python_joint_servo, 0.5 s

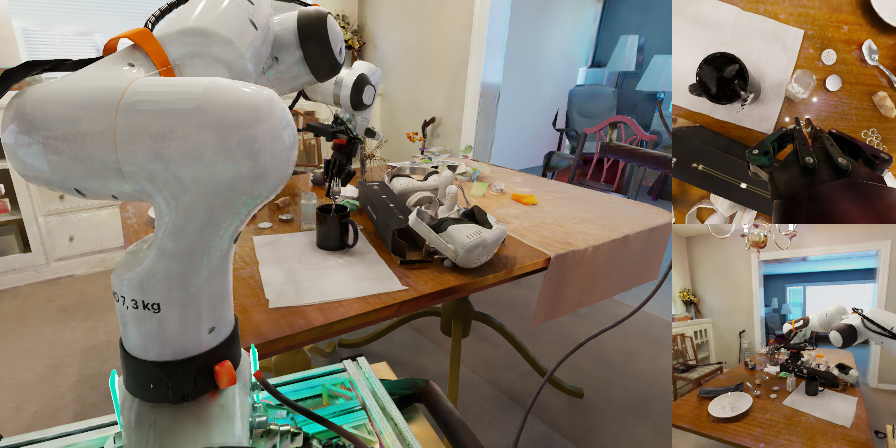R joints -26 62 -17 -50 28 98 34, 638 -372 91, -4 31 -95, 98 21 3, 15. Camera -403 -35 416, 89 -30 -35, -32 -95 1
arm.servo_j([-0.461, 1.076, -0.296, -0.867, 0.481, 1.707, 0.591])
arm.gripper.move(0.015)

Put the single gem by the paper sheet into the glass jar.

arm.servo_j([-0.127, 0.652, -0.449, -1.518, 0.348, 2.074, 0.784])
arm.gripper.move(0.000)
